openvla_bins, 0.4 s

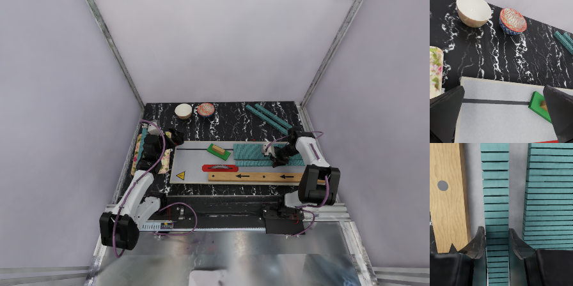R 309 104 964, -50 42 75, 0 -87 49, 27. L -213 -38 934, 17 -68 72, 89 -20 -40, 100. Camera 979, -2 -54 -84

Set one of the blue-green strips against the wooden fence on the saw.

128 128 128 129 128 129 30 128 128 128 128 128 128 254
